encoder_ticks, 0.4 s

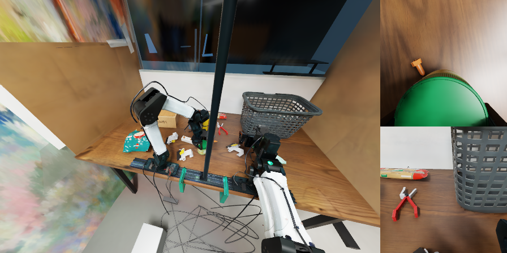R joints -2 2 3 -11 -6 2, 238 -237 184, 99 6 -16, 6 -100 -2, 110. L joints -39 86 49 -43 19 61, 181 34 83, -6 -37 -93, -98 22 -2, 66. Camera -296 9 621, 76 17 -63, 22 -98 0
2029,2066,2087,1924,1985,2071,110,1599,3022,2609,1561,2265,2741,66

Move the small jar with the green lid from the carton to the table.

2029,2066,2087,1924,1985,2071,110,1592,3059,2592,1601,2294,2745,55
